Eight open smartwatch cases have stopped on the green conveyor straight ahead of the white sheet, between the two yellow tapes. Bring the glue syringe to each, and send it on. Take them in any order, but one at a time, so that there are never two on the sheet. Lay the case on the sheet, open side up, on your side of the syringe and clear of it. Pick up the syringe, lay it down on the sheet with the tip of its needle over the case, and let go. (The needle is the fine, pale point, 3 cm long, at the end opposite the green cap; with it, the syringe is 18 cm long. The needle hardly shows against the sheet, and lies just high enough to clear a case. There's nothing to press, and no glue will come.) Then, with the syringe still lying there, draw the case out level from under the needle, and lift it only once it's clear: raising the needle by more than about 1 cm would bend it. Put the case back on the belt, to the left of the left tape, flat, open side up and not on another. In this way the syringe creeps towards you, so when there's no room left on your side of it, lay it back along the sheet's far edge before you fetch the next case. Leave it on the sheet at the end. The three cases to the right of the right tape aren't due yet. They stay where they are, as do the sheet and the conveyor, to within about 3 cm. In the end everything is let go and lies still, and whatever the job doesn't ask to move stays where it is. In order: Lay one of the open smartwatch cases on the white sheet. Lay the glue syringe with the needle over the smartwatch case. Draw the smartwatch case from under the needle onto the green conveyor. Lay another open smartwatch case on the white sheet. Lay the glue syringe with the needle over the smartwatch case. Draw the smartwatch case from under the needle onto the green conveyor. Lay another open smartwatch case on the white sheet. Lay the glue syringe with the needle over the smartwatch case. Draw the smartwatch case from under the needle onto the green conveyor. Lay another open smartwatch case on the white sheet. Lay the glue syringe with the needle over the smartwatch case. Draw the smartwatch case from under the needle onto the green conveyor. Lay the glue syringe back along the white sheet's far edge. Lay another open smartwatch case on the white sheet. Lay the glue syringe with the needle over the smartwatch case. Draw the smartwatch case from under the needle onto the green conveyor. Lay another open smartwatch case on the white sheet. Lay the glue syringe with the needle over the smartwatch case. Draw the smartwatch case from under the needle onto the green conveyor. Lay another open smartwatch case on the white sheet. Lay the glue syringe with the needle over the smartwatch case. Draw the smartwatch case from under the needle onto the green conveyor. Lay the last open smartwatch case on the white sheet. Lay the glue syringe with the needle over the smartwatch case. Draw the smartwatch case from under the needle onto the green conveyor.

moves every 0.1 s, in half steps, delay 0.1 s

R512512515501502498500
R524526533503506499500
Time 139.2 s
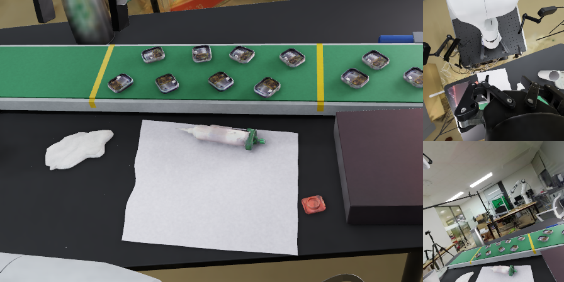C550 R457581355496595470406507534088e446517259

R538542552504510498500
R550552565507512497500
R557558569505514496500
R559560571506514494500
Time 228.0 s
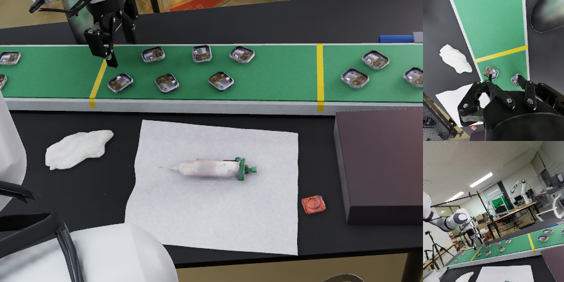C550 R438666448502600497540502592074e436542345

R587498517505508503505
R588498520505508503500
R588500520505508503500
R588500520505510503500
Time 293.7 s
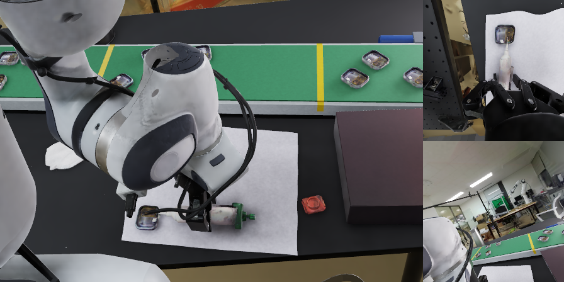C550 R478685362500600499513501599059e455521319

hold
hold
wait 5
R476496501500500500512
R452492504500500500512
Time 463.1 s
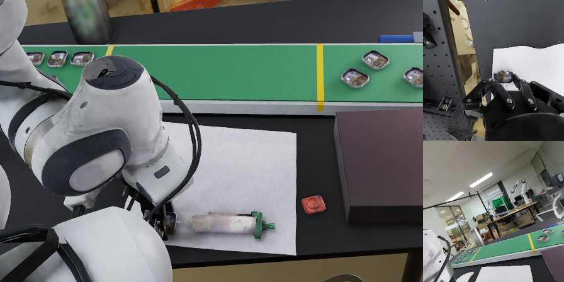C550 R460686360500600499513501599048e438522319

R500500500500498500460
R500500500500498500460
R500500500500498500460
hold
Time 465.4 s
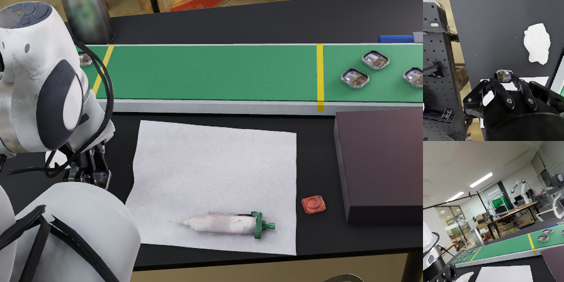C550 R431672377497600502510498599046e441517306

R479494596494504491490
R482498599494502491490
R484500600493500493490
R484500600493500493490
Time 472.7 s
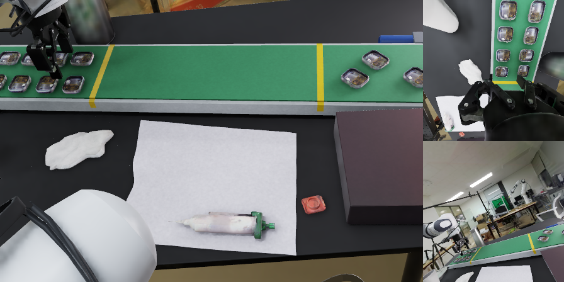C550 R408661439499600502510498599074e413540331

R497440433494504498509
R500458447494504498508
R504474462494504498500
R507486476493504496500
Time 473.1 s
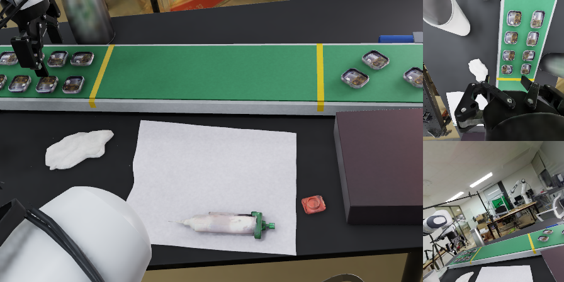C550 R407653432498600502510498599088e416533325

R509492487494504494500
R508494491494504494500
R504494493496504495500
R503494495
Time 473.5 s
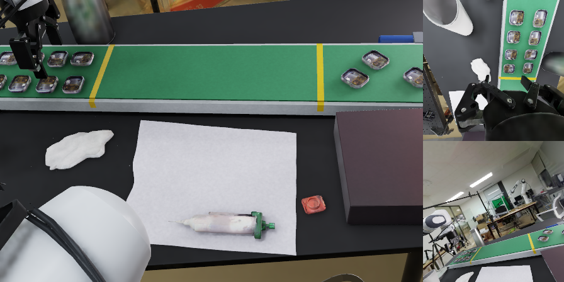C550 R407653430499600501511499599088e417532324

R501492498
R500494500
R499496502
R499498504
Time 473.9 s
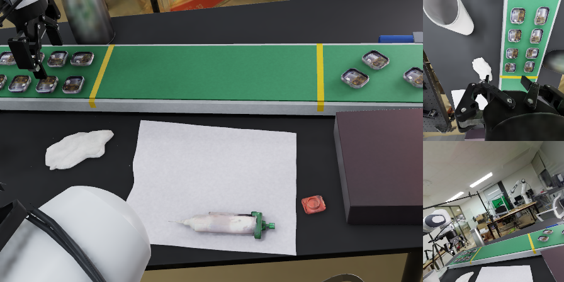C550 R408652429500600500512500599088e418531323

R499500504
R499500504
R499500504
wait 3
R502504501
R502504501
R502504501
R502504501
R502504501
R502504501
hold
hold
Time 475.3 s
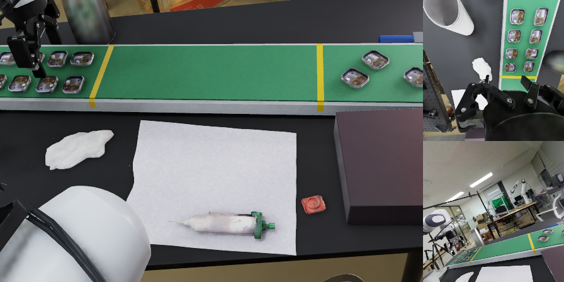C550 R408652429500600499512500599088e418531323

hold
hold
hold
hold
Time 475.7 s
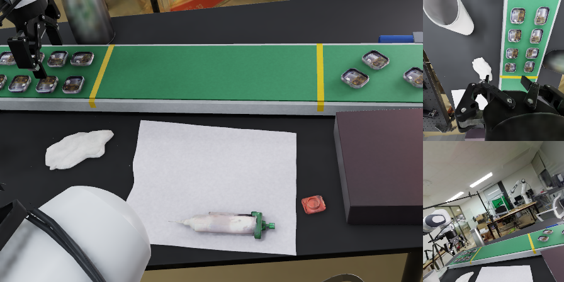C550 R408652429500600499512501599088e417531324

hold
hold
hold
hold
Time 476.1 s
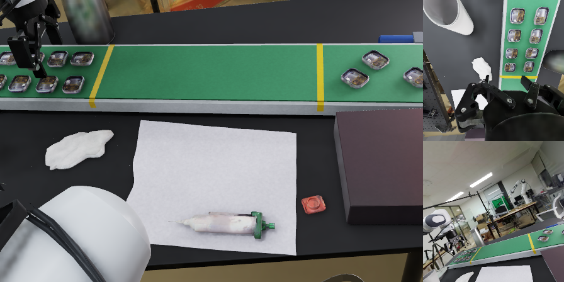C550 R408652429500600499512500599088e417531324

hold
hold
hold
hold
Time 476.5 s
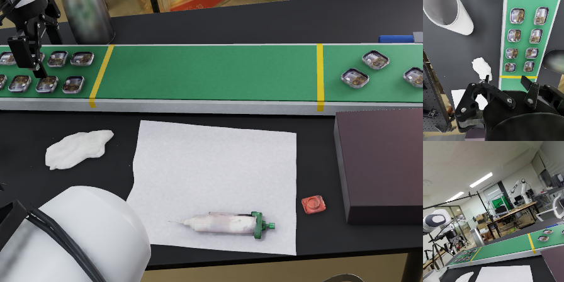C550 R408652429500600500512500599088e417531324

done
